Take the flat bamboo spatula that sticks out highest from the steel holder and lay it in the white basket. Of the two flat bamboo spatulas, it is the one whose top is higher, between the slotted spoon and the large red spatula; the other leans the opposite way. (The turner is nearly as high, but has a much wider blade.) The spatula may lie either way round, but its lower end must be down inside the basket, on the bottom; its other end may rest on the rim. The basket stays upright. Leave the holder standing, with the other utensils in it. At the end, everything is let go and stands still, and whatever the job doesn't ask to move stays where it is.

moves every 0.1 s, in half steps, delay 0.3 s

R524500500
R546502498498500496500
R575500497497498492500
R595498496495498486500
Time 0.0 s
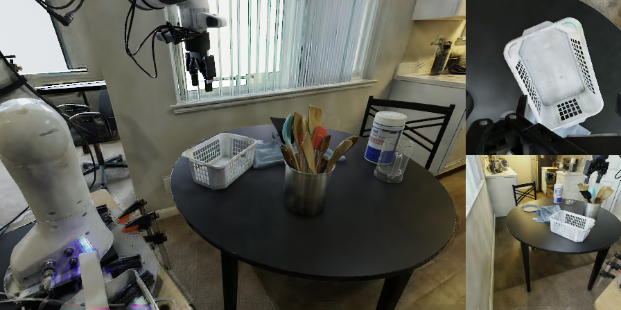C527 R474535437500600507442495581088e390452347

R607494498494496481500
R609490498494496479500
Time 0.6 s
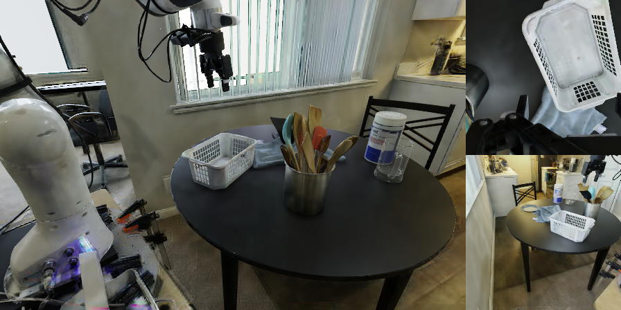C527 R490535437510599505442502582088e395451352

R609482498492496477488
R609482498492496477488
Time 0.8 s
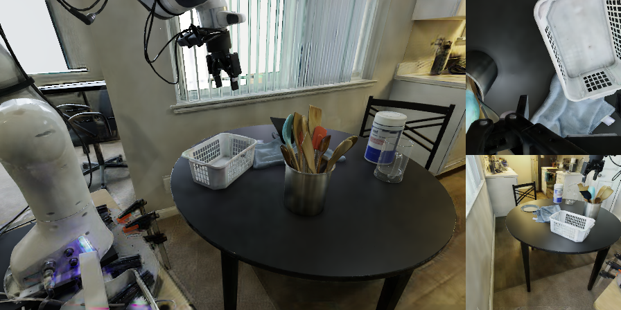C527 R497535436516599504442506581088e397451354

R609482498492496477481
R609482498492496477491
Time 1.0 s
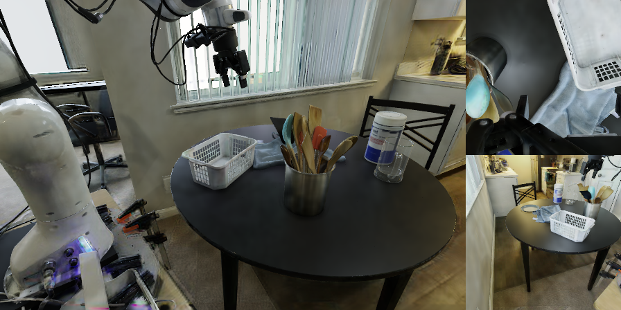C527 R504534436522597503442511580087e399451356

R609484498492498477483
R608486500492498477491
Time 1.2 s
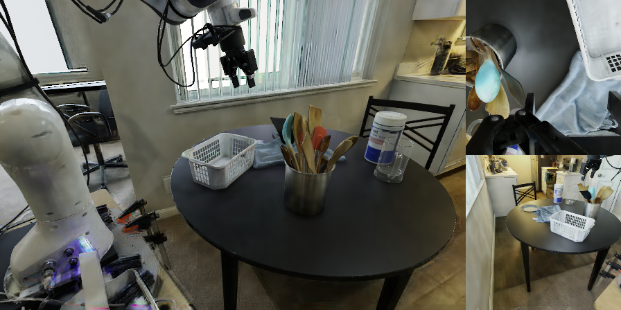C527 R511533436528596501442516580076e402451358

R610490500494498477483
R610492500494500477491
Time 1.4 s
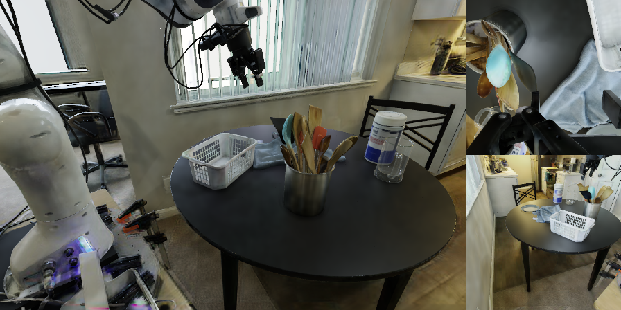C527 R518532436533594500442520579066e404451360

R611498498494500477486
R611502498494500477493
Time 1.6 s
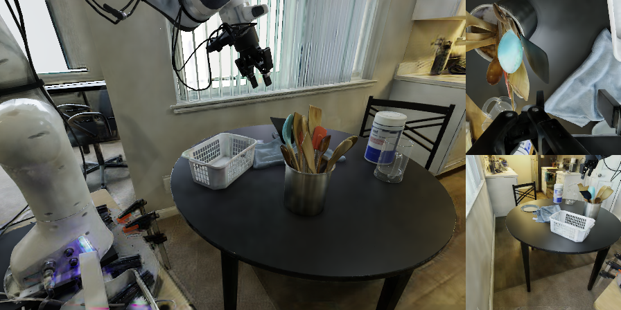C527 R525531435539592499442525577057e407452361

R608510500494500475492
R604514499494500477500
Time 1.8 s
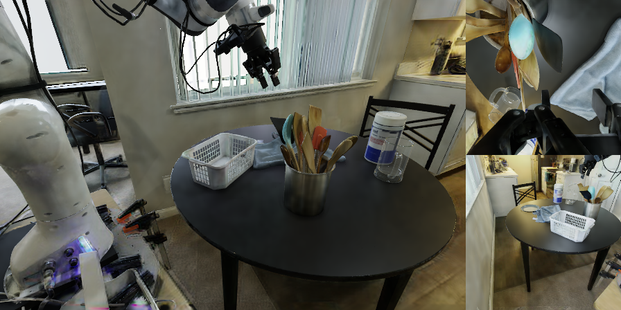C527 R532531435544590498443529577048e410452363

R578512501495502484500
R568512500497502488500
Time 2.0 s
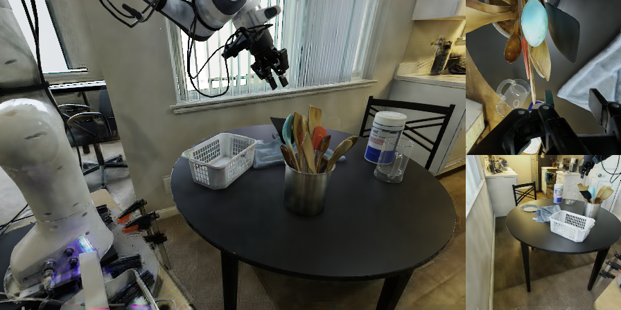C527 R539532435549587497444534576041e414453365

R562510502499502488500
R560510499499502488500
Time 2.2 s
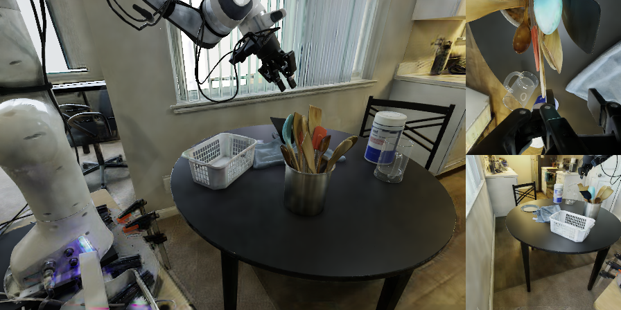C527 R545534435553585496446538575039e417454367

R554510499499502490500
R548510498499502494500
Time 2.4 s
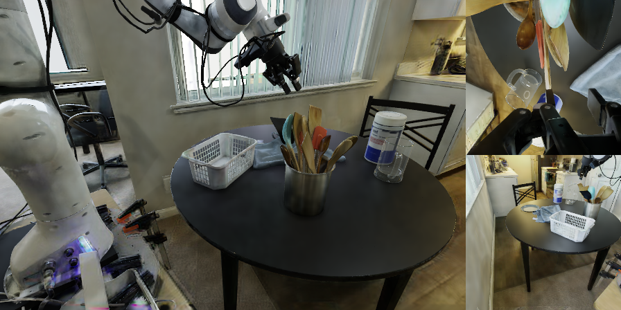C527 R549535435555583496446539575039e420455369

R542506500
R538504499
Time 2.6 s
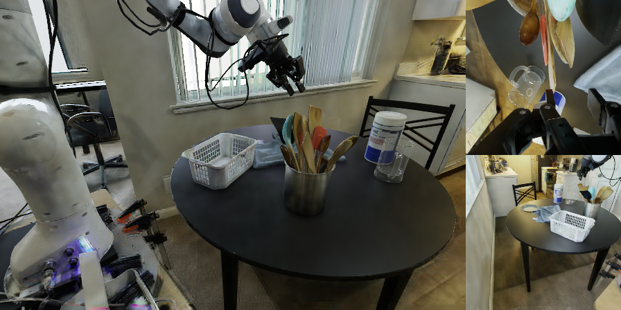C527 R552537435557582495447541575039e422456370

R536502499
R534504499
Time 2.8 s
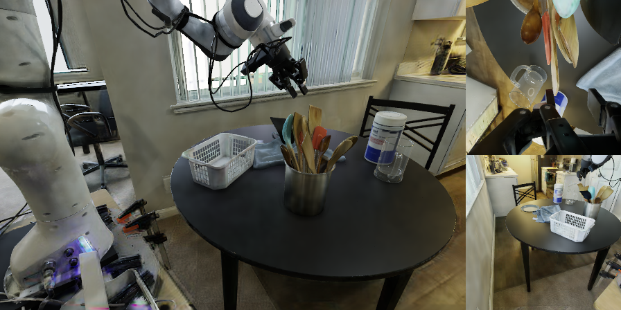C527 R554538434557582495448541575039e424456371

R534504497
R530502499
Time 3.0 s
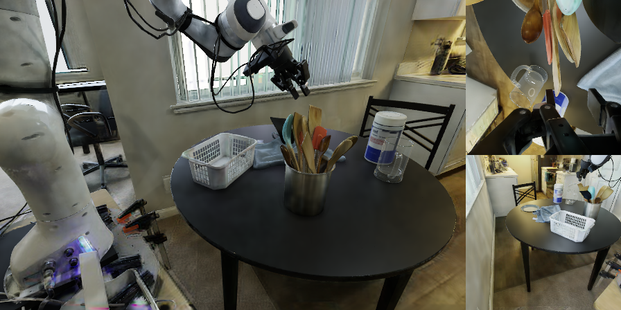C527 R556539434557582495448541575039e425457372

R526498498
R522494498
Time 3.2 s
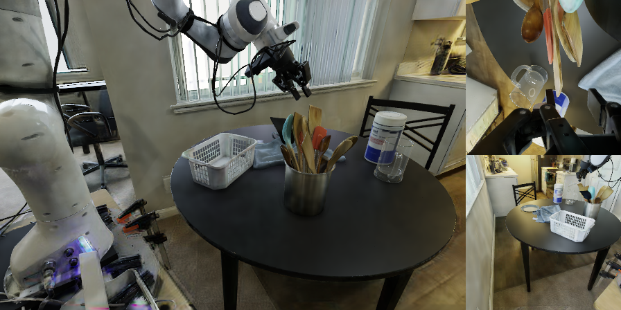C527 R557540434557582495448541575039e426457372

R520492498
R518490498
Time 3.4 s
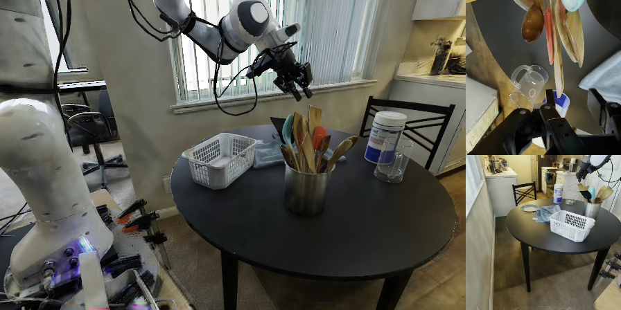C527 R558541434557582495448541575039e427458373

R514492499
R510496501
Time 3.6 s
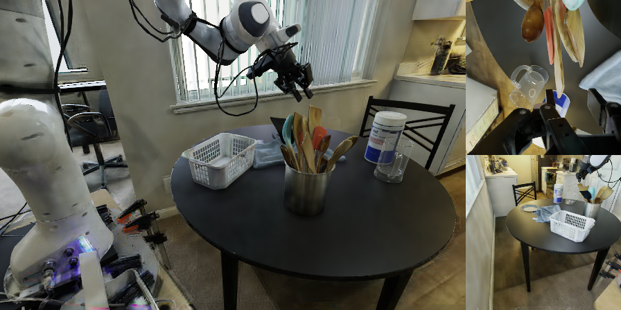C527 R558541434557582495448541575039e427458373

R504500500
hold
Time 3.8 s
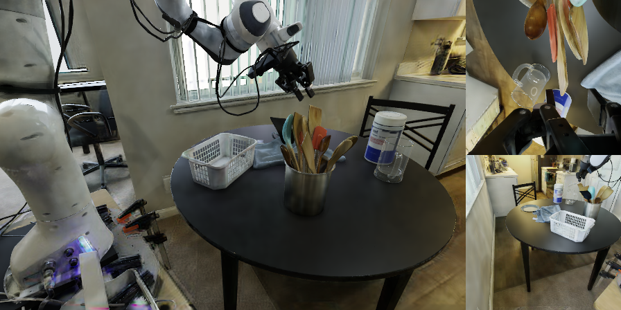C527 R560540434558581495448542575039e427458373

hold
hold
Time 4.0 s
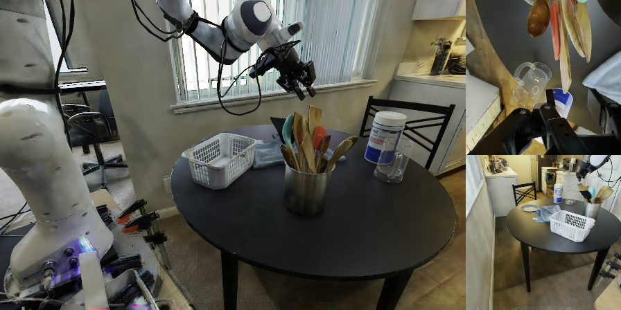C527 R560540434559581494449542575039e428458373

hold
hold
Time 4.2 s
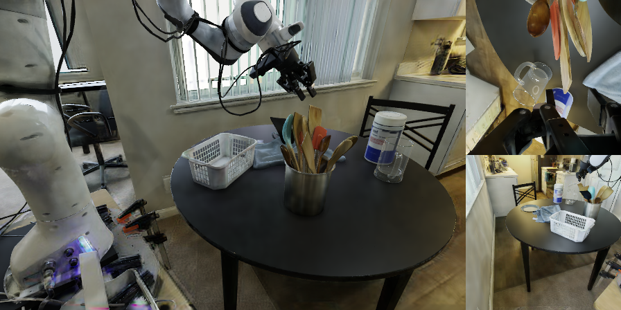C527 R561540434559581494449542575039e428458373

R502516498
R508534497500498498500
R519550494
R523558492
R523554492500498502500
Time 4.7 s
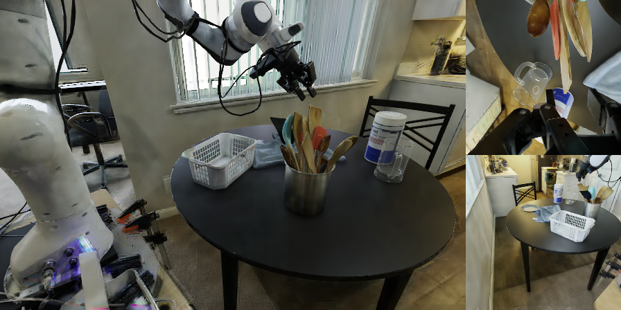C527 R561541434559581494449543575039e428459373

R521542494
R518530498
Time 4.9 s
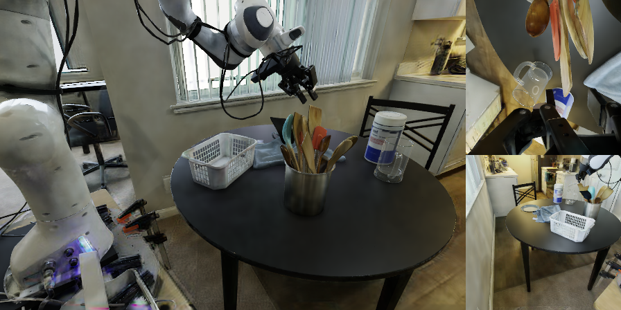C527 R563544434560580495449543575039e430459374

R518520500
R518516500
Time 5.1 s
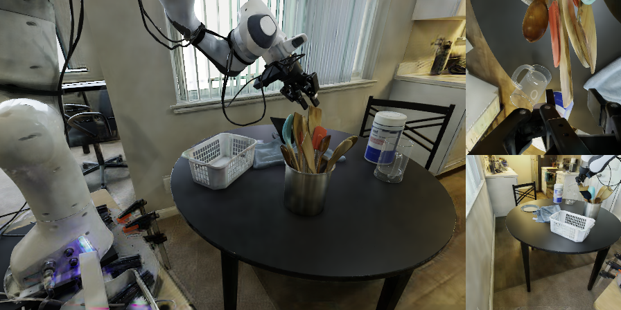C527 R564549433559580495448542574039e432461375

R516512499
R516512497
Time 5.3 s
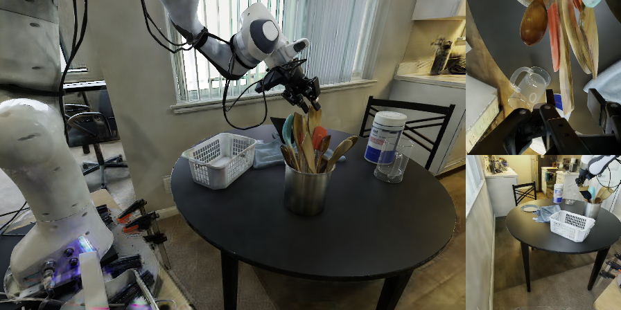C527 R565551433559581495448542574039e434462376

R516512497
R514514497
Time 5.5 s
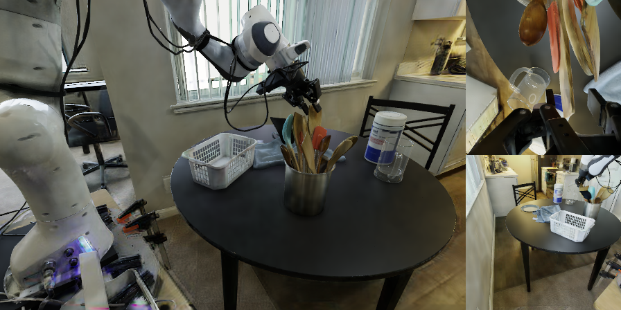C527 R566552433559581495448542574039e435462376

R512510499500498498460
R508506499500498498460
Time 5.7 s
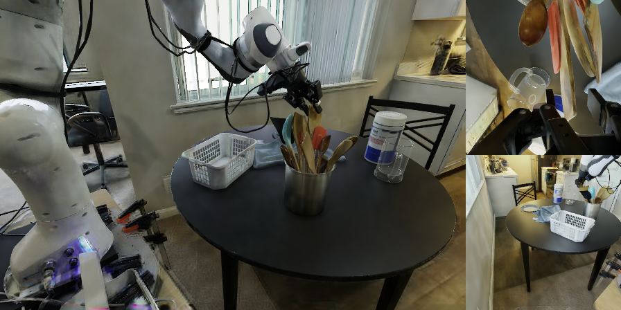C527 R567553433559581495448542574039e436463376

R506500499500500500463
R504498498498500500473
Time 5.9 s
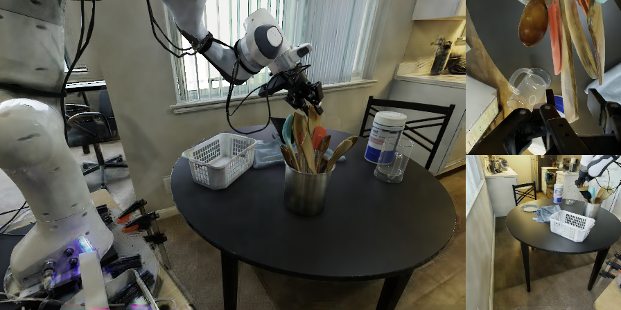C527 R568554433559581495448542574038e437463377

R502498500498500500484
R502500500498500500494
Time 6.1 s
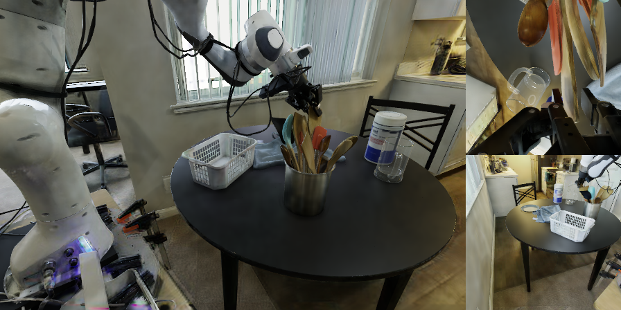C527 R568555433559581496448542574021e437464377

R500500500498500500495
hold
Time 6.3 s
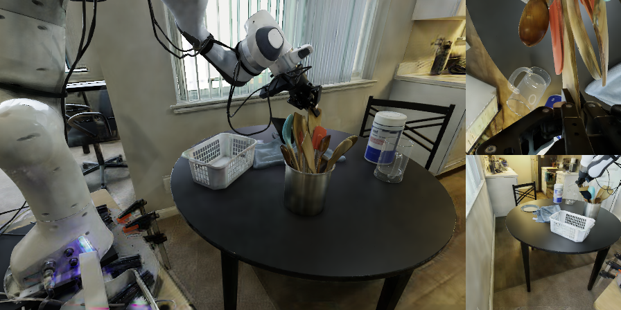C527 R568555433559580496448542574005e437464377

hold
hold
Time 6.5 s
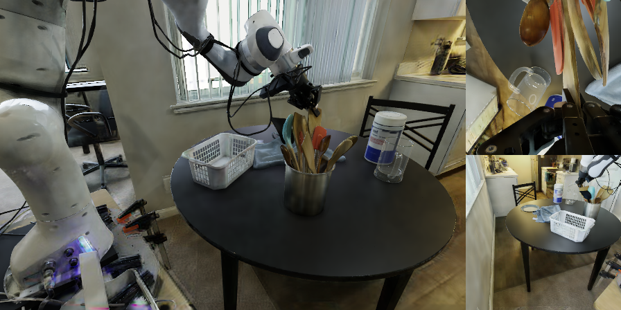C527 R569555433559580496448542574004e437464377

hold
hold
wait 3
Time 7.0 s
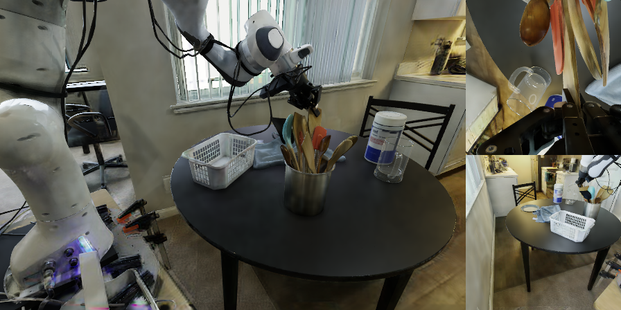C527 R569555433559580496448543574004e437464377

hold
hold
